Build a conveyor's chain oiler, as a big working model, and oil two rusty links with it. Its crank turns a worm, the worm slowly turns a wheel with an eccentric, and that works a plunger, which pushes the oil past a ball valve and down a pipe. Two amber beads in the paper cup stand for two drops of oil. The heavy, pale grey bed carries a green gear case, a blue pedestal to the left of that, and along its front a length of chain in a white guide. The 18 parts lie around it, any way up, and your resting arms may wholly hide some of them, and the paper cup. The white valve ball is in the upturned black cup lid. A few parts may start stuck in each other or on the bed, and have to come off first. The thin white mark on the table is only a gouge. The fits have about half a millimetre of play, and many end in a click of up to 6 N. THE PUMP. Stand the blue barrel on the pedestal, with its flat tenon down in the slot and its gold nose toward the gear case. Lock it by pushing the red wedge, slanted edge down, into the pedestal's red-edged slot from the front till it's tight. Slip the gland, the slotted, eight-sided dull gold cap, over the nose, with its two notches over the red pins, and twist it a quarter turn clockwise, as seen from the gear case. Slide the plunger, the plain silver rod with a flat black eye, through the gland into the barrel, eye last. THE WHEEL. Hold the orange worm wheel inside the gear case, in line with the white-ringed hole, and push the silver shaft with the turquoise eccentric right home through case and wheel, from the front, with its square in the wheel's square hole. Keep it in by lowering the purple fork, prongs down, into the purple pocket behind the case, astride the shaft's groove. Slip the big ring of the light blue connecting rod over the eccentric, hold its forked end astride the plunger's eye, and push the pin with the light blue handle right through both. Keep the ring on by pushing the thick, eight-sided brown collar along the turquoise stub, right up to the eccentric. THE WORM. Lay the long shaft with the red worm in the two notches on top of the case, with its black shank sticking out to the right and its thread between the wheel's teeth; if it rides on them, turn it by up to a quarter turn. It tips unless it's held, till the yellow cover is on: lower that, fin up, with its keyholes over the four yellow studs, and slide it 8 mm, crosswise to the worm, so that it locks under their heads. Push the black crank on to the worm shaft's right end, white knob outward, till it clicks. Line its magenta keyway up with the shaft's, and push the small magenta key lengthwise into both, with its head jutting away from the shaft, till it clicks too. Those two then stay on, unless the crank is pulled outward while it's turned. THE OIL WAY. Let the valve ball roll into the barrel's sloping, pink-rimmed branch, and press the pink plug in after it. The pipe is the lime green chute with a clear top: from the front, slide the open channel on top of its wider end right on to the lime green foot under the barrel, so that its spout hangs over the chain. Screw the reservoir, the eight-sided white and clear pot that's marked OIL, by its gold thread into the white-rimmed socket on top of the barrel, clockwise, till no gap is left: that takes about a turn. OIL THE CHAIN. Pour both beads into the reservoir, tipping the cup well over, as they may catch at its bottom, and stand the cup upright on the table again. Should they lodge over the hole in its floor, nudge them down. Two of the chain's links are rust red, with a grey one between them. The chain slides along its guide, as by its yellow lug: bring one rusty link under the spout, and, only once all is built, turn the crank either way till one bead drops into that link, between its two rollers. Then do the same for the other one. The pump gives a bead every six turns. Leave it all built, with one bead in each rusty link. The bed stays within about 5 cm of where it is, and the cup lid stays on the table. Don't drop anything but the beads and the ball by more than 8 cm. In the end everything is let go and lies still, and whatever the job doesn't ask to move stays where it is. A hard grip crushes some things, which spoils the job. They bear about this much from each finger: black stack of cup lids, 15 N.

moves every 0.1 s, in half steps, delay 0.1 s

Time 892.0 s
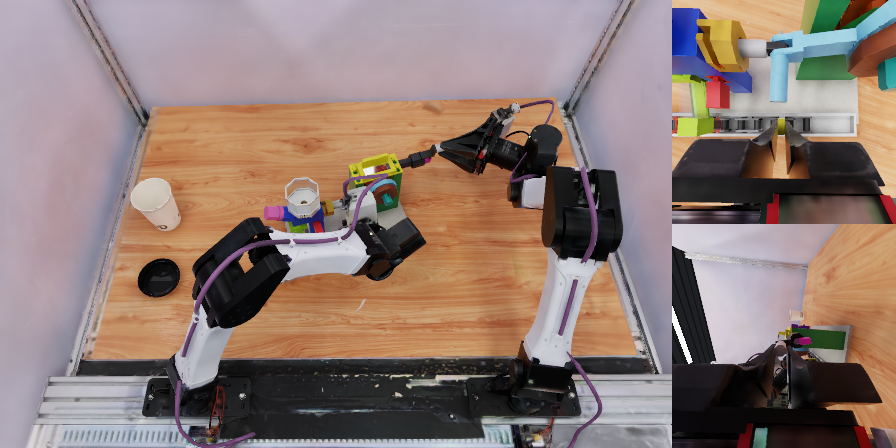C559 R550697412412498548501600507015 L504730374478561576596500528010

R508578470493494501490
R498582495493494501490
R494592510493496501490
R487586532493498501490
R477572556493504501490
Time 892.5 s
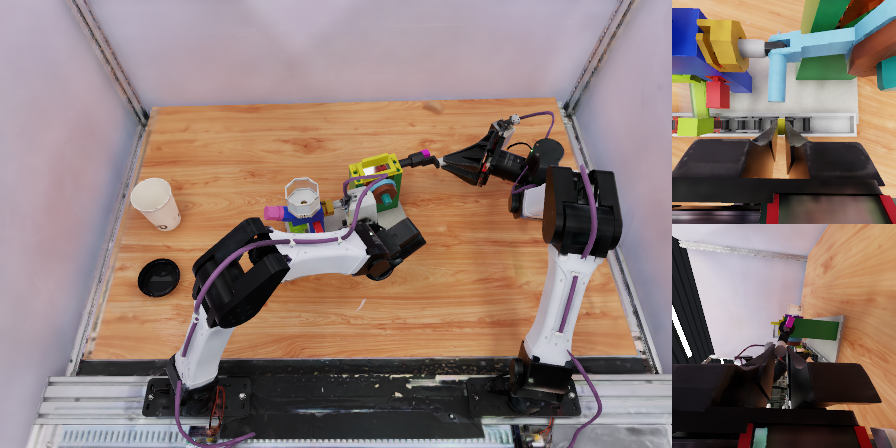C559 R552704408410497543501600507015 L504730374478561576596500528010

R473534572496508502490
R471498576499508502490
R474470566502508501490
R476450558502508501490
R486432538503508502490
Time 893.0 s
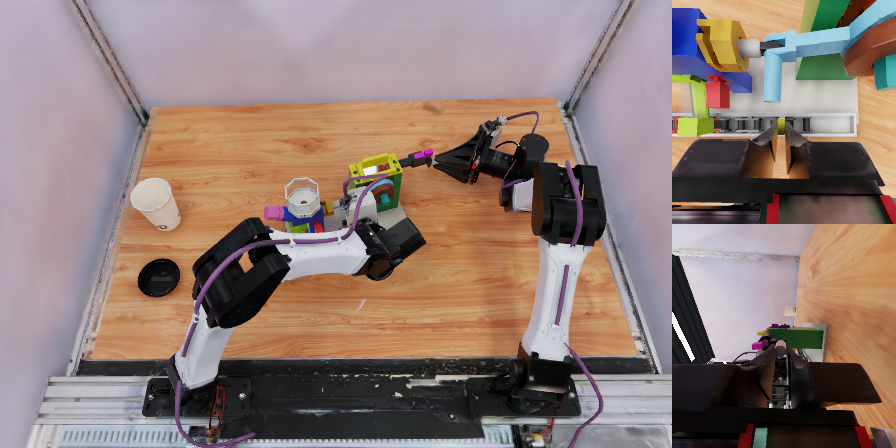C559 R549711417409500543501600502015 L504730374478561576596500528010

R491418520505506503490
R498414495508504502490
R504408477508502502490
R510414453510500503490
R515420433512496502490
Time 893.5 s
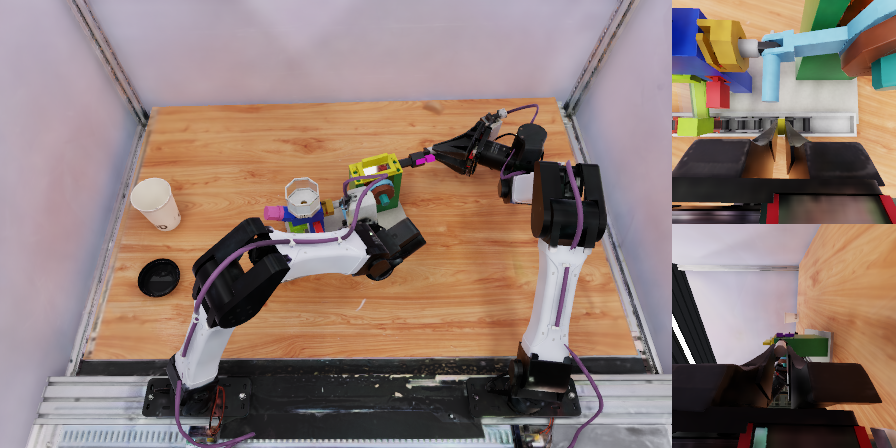C559 R548708420413503548502600498015 L504730374478561576596500528010

R518430423516488504490
R520438415519480504490
R522442409520472505490
R519436414520468505490
R515426433525470505490
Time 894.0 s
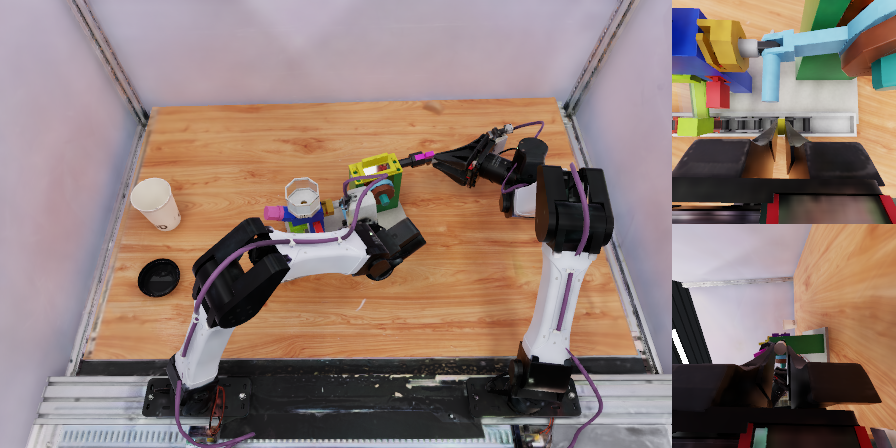C559 R550712415417506555502600493015 L504730374478561576596500528010

R509428455526478503490
R504438468523484504490
R503448474520490502490
R503460479517492503490
R502470480512494502490
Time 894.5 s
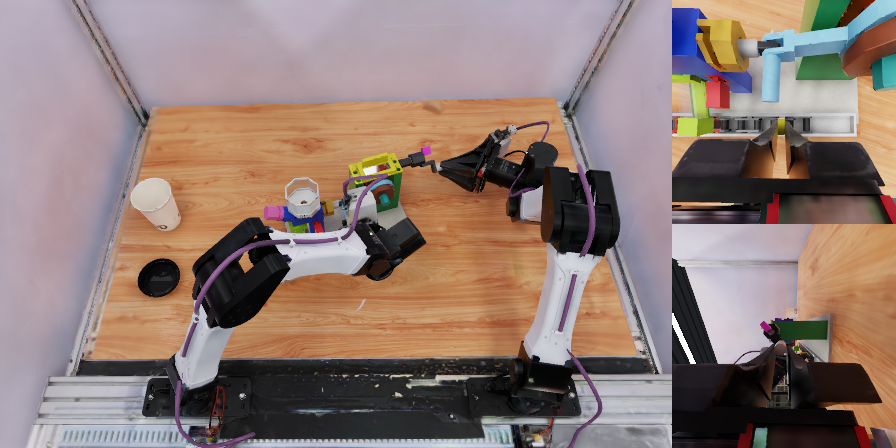C559 R552709410412502548502600499015 L504730374478561576596500528010

R501472482512494502490
R501472482511494501490
R502474485510494503490
R502474485508494502490
R502476485508494502490
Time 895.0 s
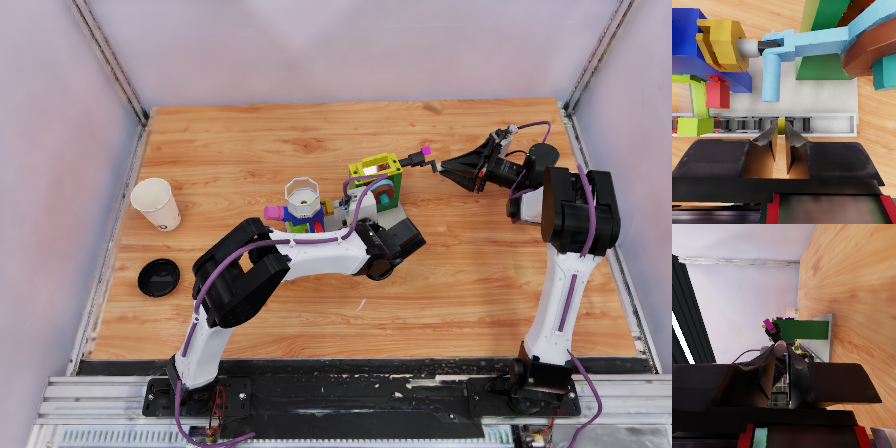C559 R552708409412501548501600501015 L504730374478561576596500528010

R501478487506494501490
R501478487506494501490
R501478487506494501490
R501478487506494501490
R501478487506494501490
R501478487506494501490
R501478487506494501490
R501478487506494501490
R501478487506494501490
R501478487506494501490
R501470489506496501490
R501460489506496501490
R499452493506496501490
R498446496506496501490
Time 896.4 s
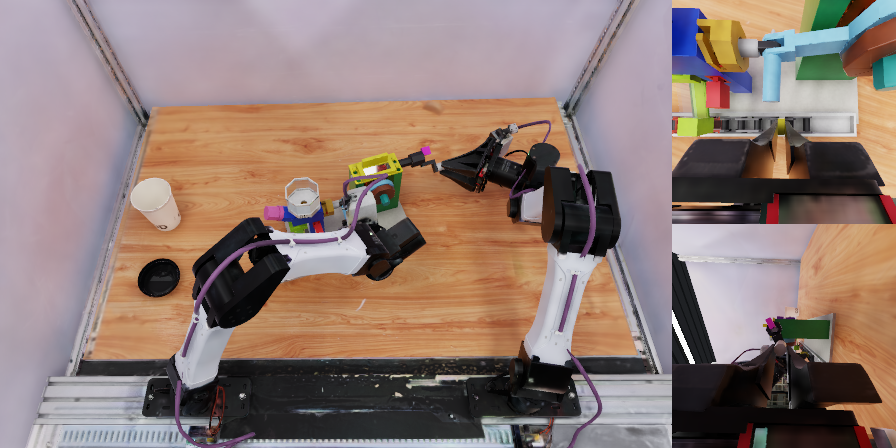C559 R552708409412501547501600501015 L504730374478561576596500528010

R496442502508498502490
R492442509508498502490
R490444517508500502490
R488444525508500502490
R487446532508500502490
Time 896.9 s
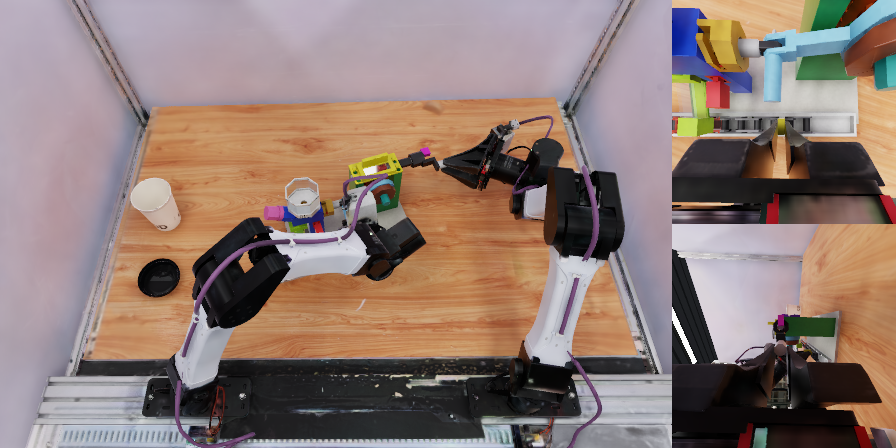C559 R552704408411501545501600501015 L504730374478561576596500528010

R486446538508502502490
R484450541508506502490
R484462544505510503490
R484476544501514503490
R487488543496512502490
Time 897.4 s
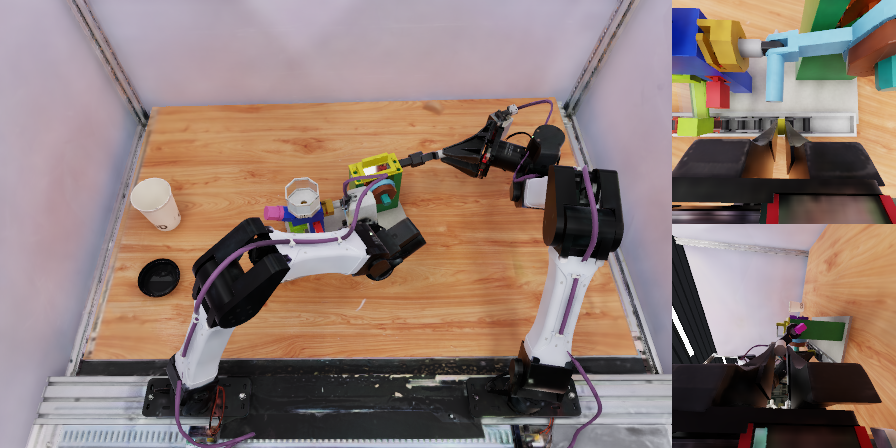C559 R551698410409499541502600507015 L504730374478561576596500528010

R490496534494512503490
R491500527495510504490
R495504520494508503490
R495504520494508503490
R495504520494508503490
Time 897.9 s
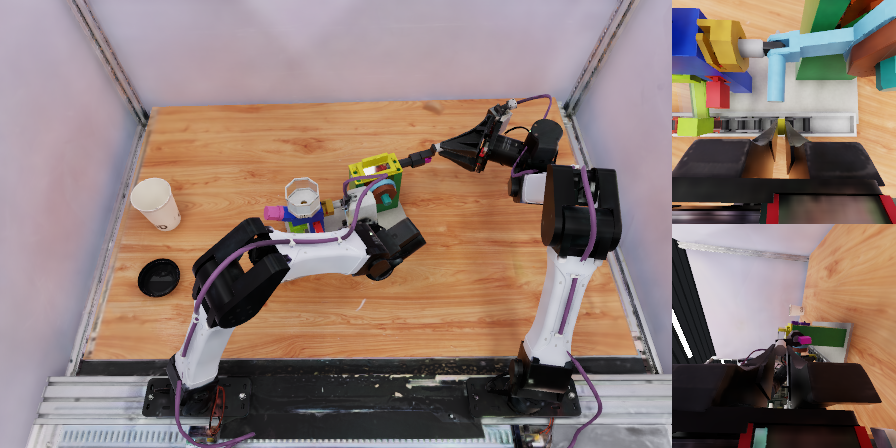C559 R550697413409499542502600507015 L504730374478561576596500528010

R495504520495508504490
R496502519495508504490
R496502519495508504490
R495502518495508504490
R496502519495508504490
R496502519495508504490
R496502519495508504490
R495502518495508504490
R495508534495510504490
R493514549494514503490
R489524556493512505490
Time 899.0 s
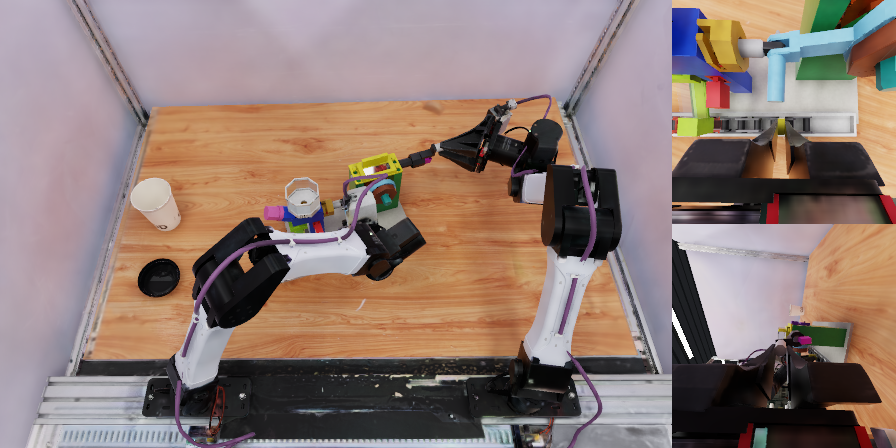C559 R550697413410499543502600507015 L504730374478561576596500528010

R489536556491512504490
R490548550488510505490
R491556541488510505490
R493564533489508503490
R493570524489508503490
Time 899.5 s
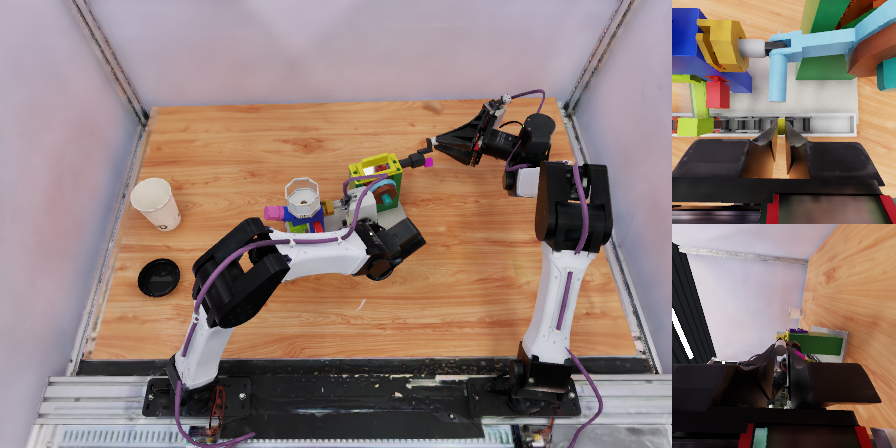C559 R548699419410498543501600507015 L504730374478561576596500528010

R498572512492506502490
R501574503492504502490
R503572490493500501490
R507572479493498501490
R506566478493498501490
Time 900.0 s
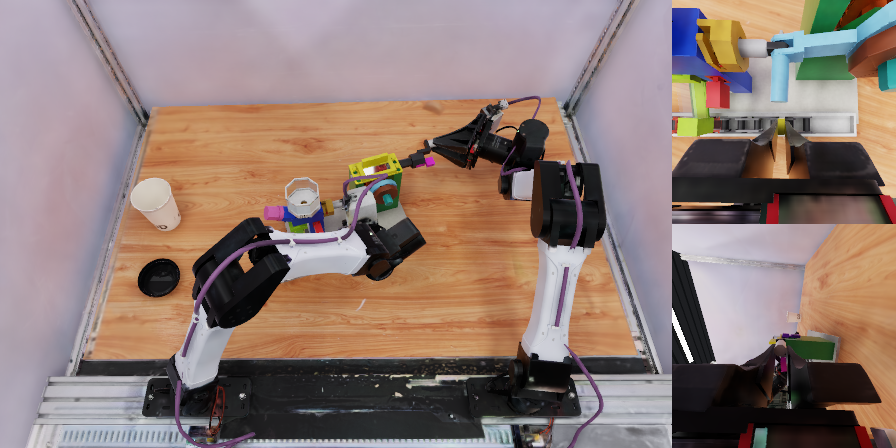C559 R548704421411498545501600506015 L504730374478561576596500528010

R508562470493498501490
R510564462493496501490
R510566458493494501490
R510562458491490500490
R511556451494488499490
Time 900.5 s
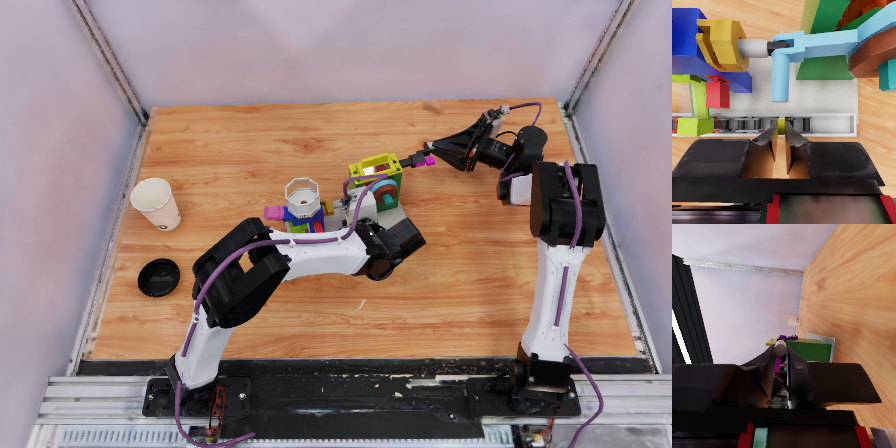C559 R548706421413497550501600507015 L504730374478561576596500528010

R513550448494486499490
R515546442496486500490
R515534442498484499490
R512522450503484499490
R509510464504486500490
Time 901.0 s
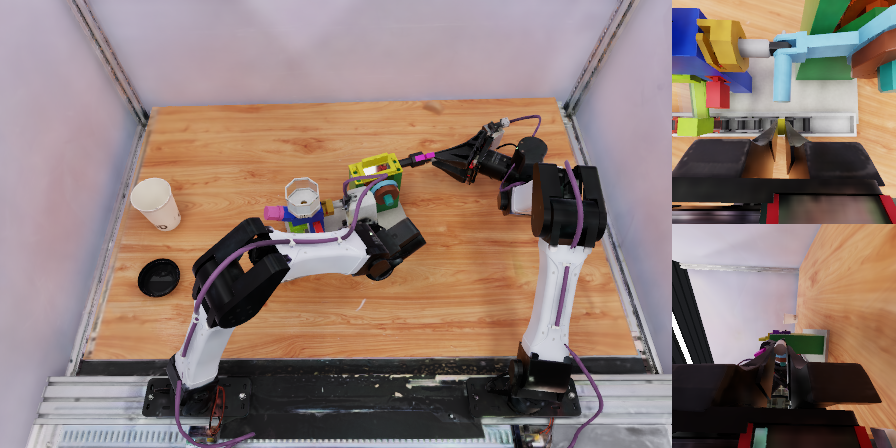C559 R549711417413500549501600502015 L504730374478561576596500528010

R507504476506490501490
R506504478504490500490
R506504478504490500490
R506504478504490500490
R506504478504492500490
R506504478504492500490
R506504478504490500490
R506504478504492500490
R506504478504492500490
R506504478504492500490
R506504478504492500490
R510496466506490501490
R513488452507490499490
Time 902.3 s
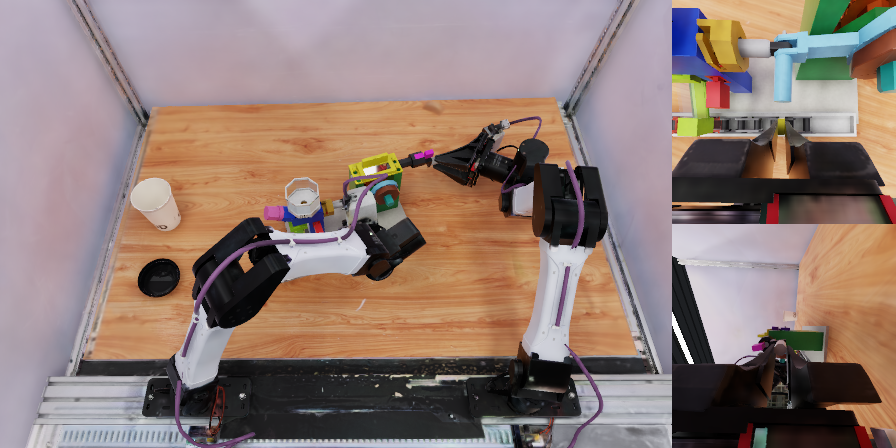C559 R550712416412500548501600502015 L504730374478561576596500528010

R516472447509492500490
R519456451509496500490
R515442465512498500490
R513434477511500501490
R508428493511502501490
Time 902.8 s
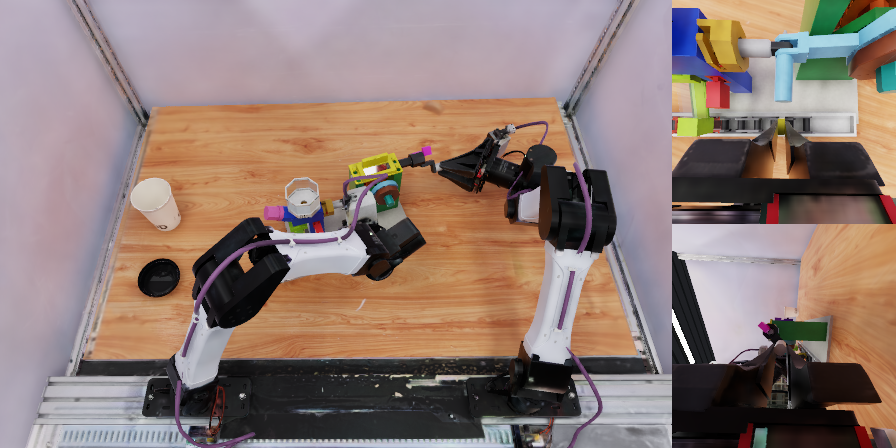C559 R552709409411499546501600503015 L504730374478561576596500528010

R504426505508506502490
R500428521506508501490
R496432535505512503490
R495452550501512503490
R494472556495512504490
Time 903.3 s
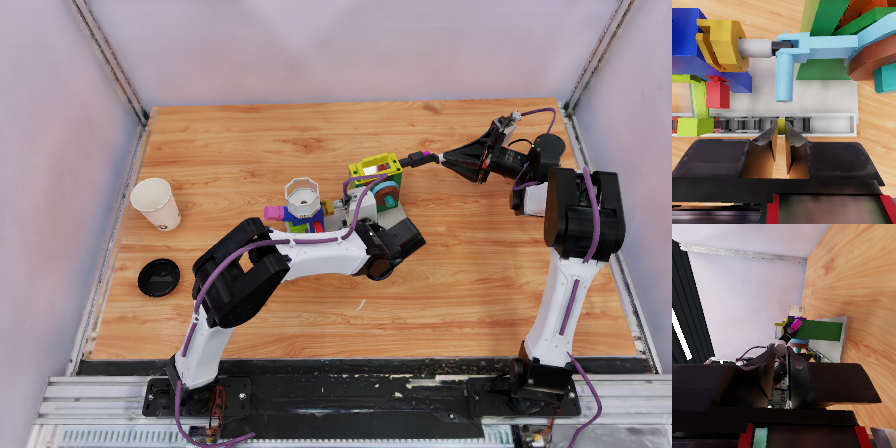C559 R551699409411498545502600508015 L504730374478561576596500528010

R492492560491510504490
R491508561491510504490
R492526560491506504490
R492540555488506505490
R493556544486504504490
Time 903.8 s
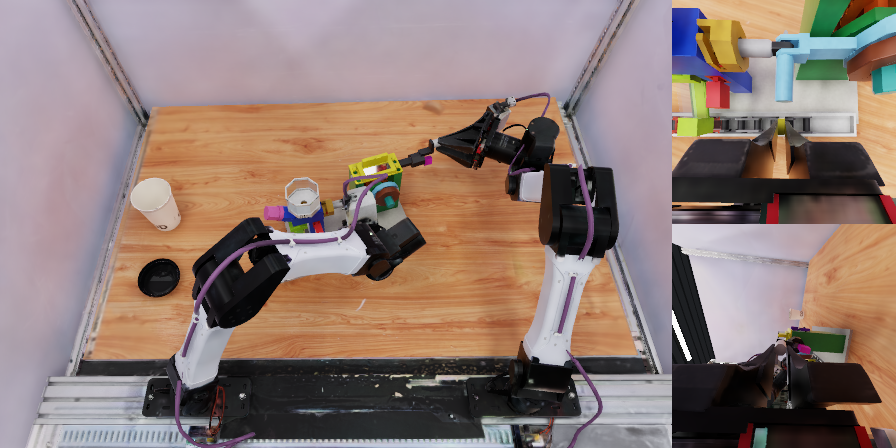C559 R549697416411498545502600508015 L504730374478561576596500528010

R494568536485504503490
R496576523485502503490
R499582511487500502490
R503582495490498501490
R506578481493496501490
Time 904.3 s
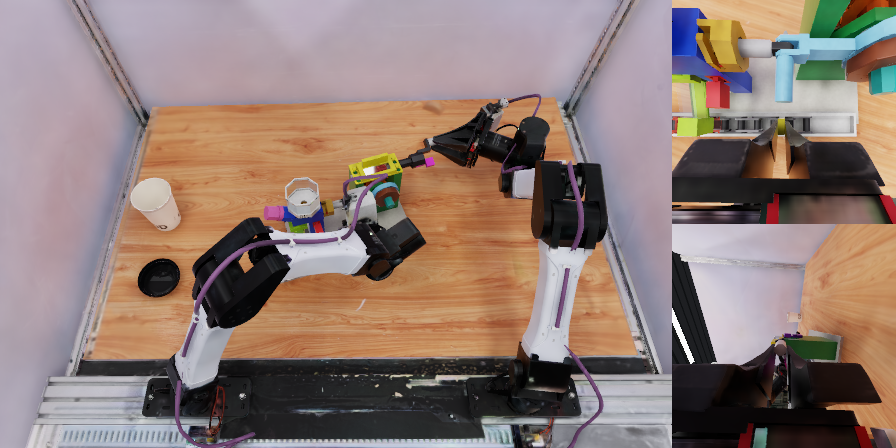C559 R548703421411499546501600504015 L504730374478561576596500528010

R510566466496494500490
R512556454500494500490
R515542444502492501490
R518530436504490500490
R518506436507490499490
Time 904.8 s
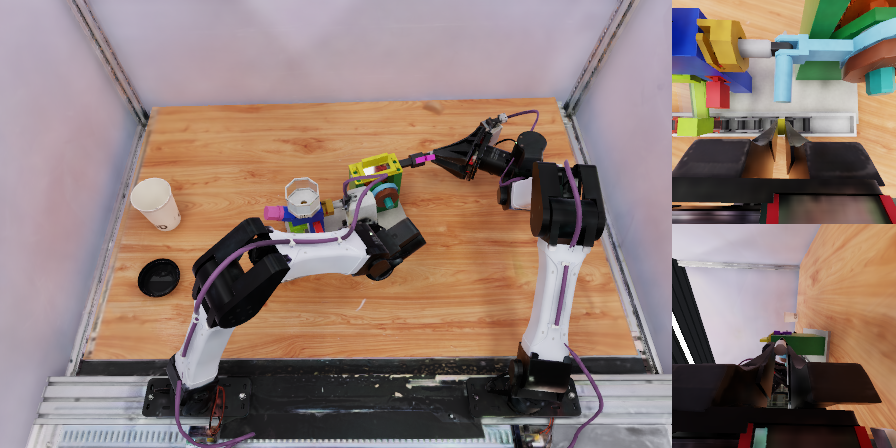C559 R549711418412500547501600502015 L504730374478561576596500528010

R517486441509494500490
R516466452512498500490
R515454460512500500490
R513442473512500500490
R513434482511502501490
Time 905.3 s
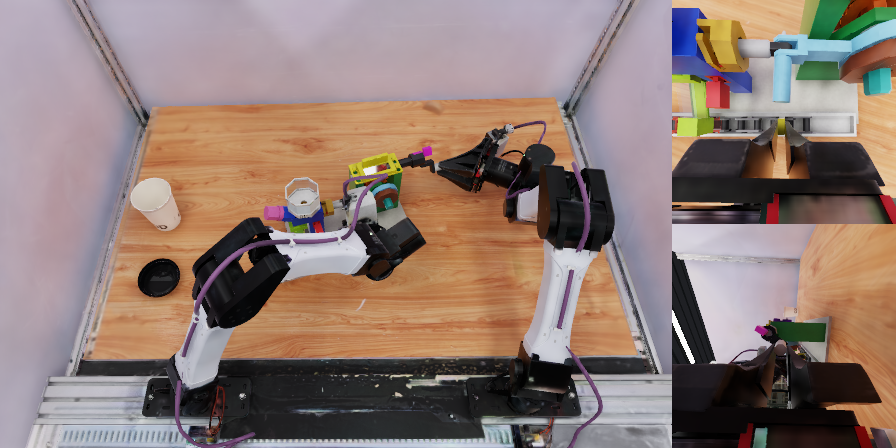C559 R551710410411500546501600502015 L504730374478561576596500528010

R510442490511504501490
R508454498508504502490
R505466503506506501490
R504480505503506502490
R506486506502508504490
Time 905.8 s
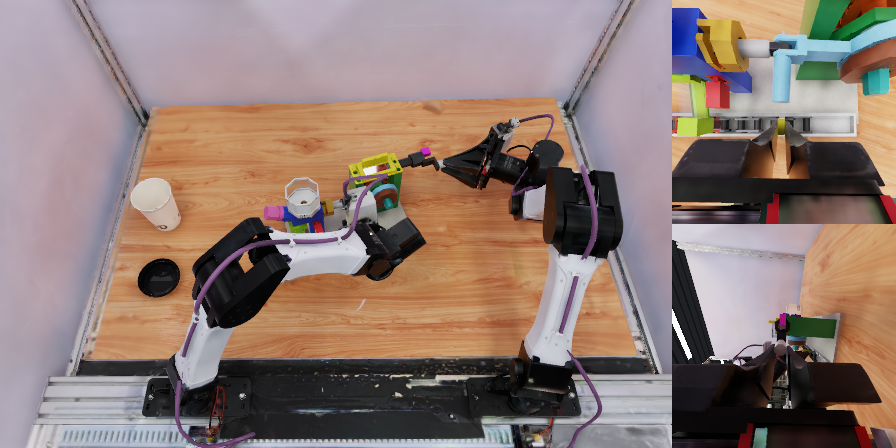C559 R552704408410498544501600506015 L504730374478561576596500528010

R506486506501508503490
R506488506501506503490
R506492506501506503490
R506498506499506502490
R506502506
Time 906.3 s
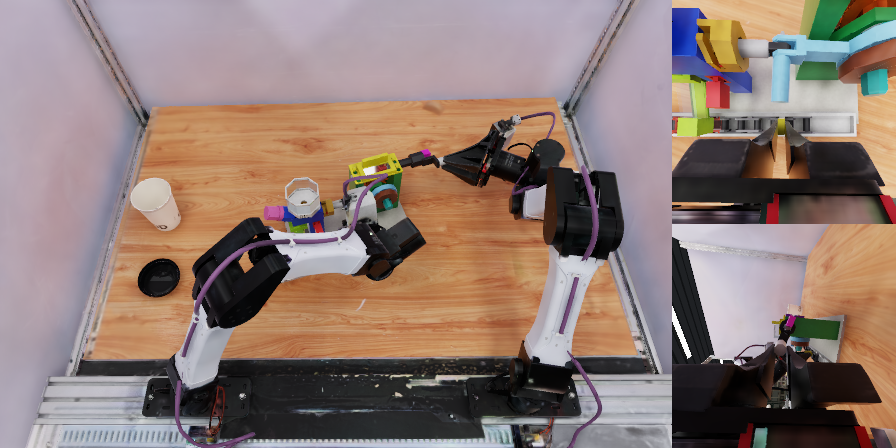C559 R552702408411497545501600508015 L504730374478561576596500528010

R506506506
R506504506
R504502505
R504502505
R504502505
R504502505
R505502503
R505502503
R503502502
R503502502
R503502502
R503502502
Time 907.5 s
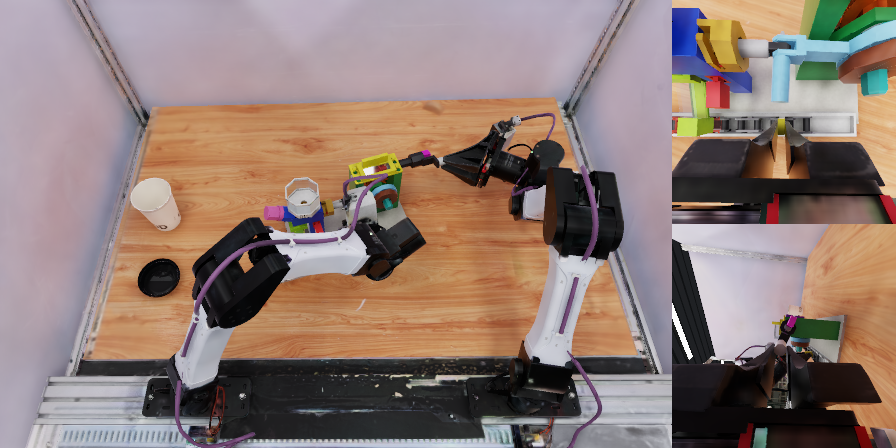C559 R552702408411497546500600507015 L504730374478561576596500528010

R503502502
R503502502
R503502502
R503502502
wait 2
R501488507
R499476513500504500490
R495468525
R493458537500506500490
R489464549
